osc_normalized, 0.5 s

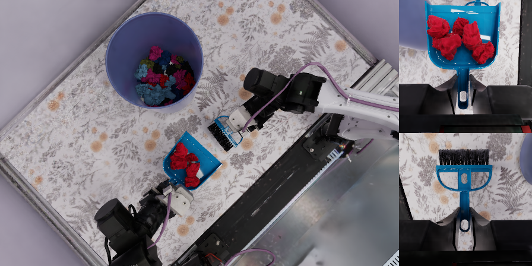R 234 -122 114, 8 59 -80, 99 -11 2, 18. L 252 164 231, 14 -77 -63, -99 -6 -14, 21. Camera 271 37 970, 3 -3 -100, -70 -72 0

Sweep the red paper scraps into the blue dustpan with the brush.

[0.007, -0.016, -0.022, 0.058, -0.004, 0.017, 1.00, 0.136, -0.096, 0.303, -0.014, 0.002, 0.121, 1.00]
